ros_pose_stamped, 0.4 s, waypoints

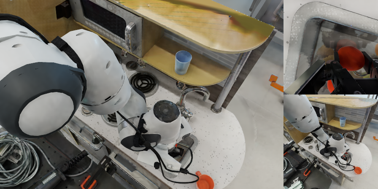R 548 -204 -38, 1 -4 -100, -33 94 -4, 42. Camera 269 -331 849, 42 34 -84, 64 -77 0
pose: {position: {x: 0.5484, y: -0.2045, z: -0.0377}, orientation: {x: -0.168, y: 0.986, z: -0.020, w: 0.001}}
gripper: {position: 0.0424}

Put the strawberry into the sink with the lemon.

pose: {position: {x: 0.5394, y: -0.2008, z: -0.0406}, orientation: {x: -0.154, y: 0.988, z: 0.000, w: -0.003}}
gripper: {position: 0.0025}
